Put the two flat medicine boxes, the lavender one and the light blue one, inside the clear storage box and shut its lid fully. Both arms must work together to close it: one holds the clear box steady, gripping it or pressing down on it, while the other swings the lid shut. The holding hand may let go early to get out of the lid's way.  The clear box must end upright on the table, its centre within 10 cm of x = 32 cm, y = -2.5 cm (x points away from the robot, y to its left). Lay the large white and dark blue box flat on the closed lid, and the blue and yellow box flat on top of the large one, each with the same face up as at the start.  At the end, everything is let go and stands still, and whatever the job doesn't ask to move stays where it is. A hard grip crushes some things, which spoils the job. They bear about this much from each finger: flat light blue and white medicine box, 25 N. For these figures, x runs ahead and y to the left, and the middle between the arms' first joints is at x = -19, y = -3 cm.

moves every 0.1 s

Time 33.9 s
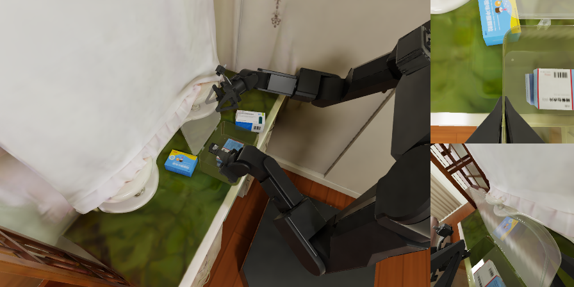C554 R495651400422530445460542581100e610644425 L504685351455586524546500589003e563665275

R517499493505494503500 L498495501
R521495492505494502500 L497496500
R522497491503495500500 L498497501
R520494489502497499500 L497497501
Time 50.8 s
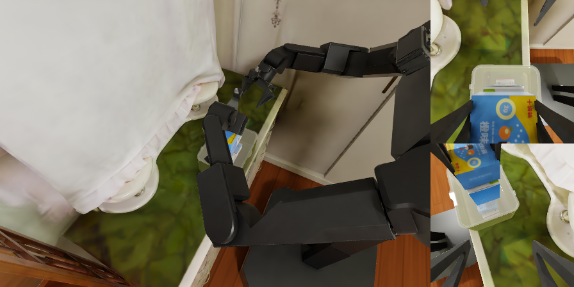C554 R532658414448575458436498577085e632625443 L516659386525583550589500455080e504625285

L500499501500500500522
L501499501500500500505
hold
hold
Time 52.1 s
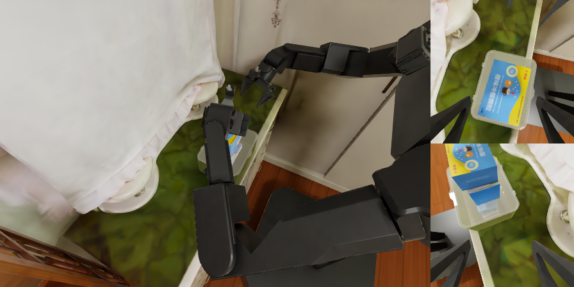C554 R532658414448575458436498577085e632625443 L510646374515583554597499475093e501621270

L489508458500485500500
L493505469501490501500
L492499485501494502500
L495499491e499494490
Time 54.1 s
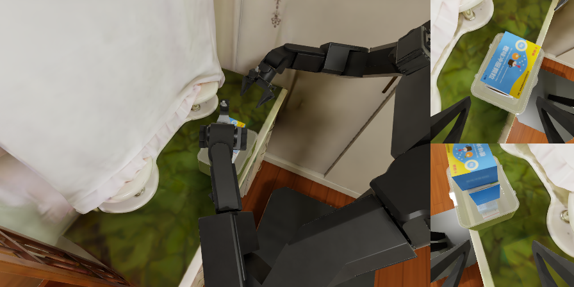C554 R532658414448575458436498577085e632625443 L506648361505583556600499492093e505622256

hold
hold
hold
hold
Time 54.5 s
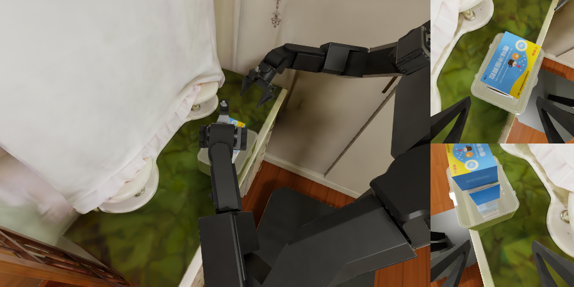C554 R532658414448575458436498577085e632625443 L506648361505583556600499492093e505622256

done
